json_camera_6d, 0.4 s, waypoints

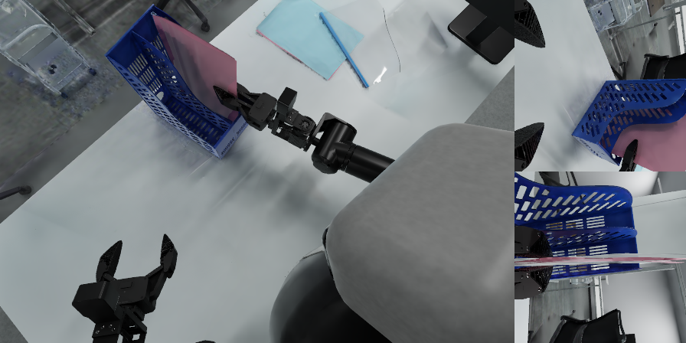R -105 -226 766, -85 -51 11, 52 -81 27, 7. L -250 141 633, -11 -67 74, 99 -14 3, 92. Camera 860, 0 -22 -98
{"right": {"position": [-0.105, -0.226, 0.766], "rotation": [0.047, -0.288, -0.956, 0.519, -0.811, 0.270], "gripper": 0.007}, "left": {"position": [-0.250, 0.141, 0.633], "rotation": [-0.085, -0.732, -0.676, 0.990, -0.139, 0.027], "gripper": 0.092}}

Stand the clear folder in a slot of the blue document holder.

{"right": {"position": [-0.104, -0.225, 0.769], "rotation": [0.040, -0.285, -0.958, 0.517, -0.814, 0.264], "gripper": 0.000}, "left": {"position": [-0.251, 0.141, 0.632], "rotation": [-0.085, -0.732, -0.676, 0.990, -0.140, 0.027], "gripper": 0.092}}
